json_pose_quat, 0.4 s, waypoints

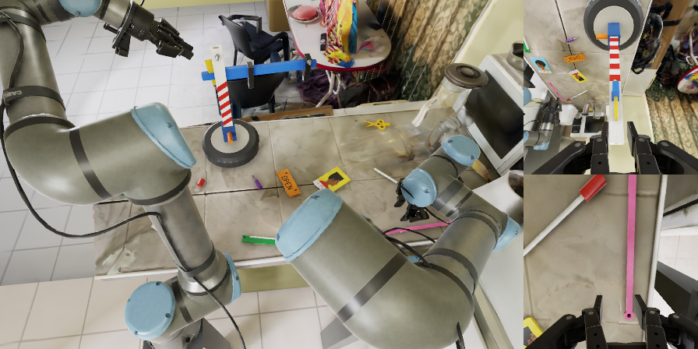R 242 -399 89, 0 7 -100, -100 -6 0, 44. L 623 202 439, 6 -73 -68, 100 9 -1, 27. Camera -155 49 945, 56 -3 -83, -9 -100 -3
{"right": {"position": [0.242, -0.399, 0.089], "rotation": [0.024, -0.727, 0.686, 0.025], "gripper": 0.044}, "left": {"position": [0.623, 0.202, 0.439], "rotation": [0.293, 0.619, 0.676, -0.273], "gripper": 0.027}}

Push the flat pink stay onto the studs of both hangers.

{"right": {"position": [0.218, -0.480, 0.073], "rotation": [-0.002, -0.728, 0.686, -0.002]}, "left": {"position": [0.624, 0.202, 0.438], "gripper": 0.026}}
